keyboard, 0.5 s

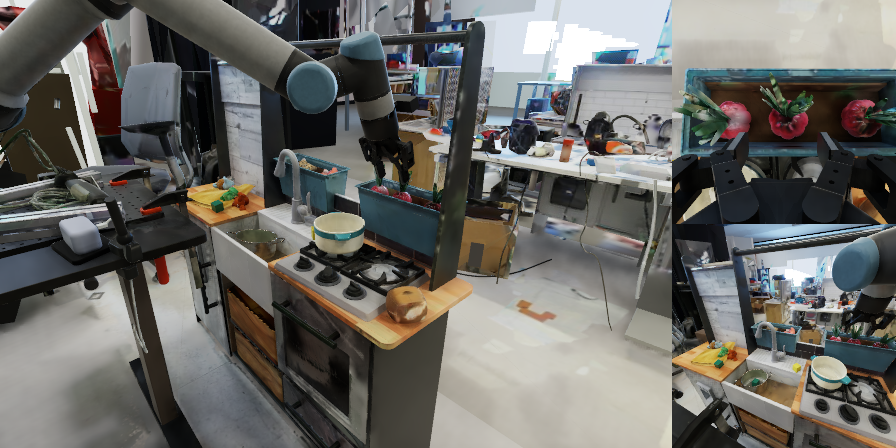R 129 235 840, 29 93 24, 66 -1 -75, 60. Camera 451, 0 39 92, 100 0 0

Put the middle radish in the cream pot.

> d11 f25 w4 k1 j2
